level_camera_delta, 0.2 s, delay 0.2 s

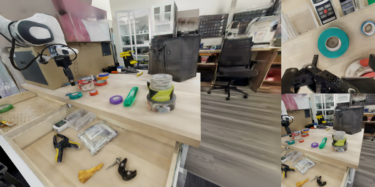R -439 196 588, -2 100 1, -64 -2 77, 88. Camera 281, -3 44 90, 100 7 0

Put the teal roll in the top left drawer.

R501507489498502498500
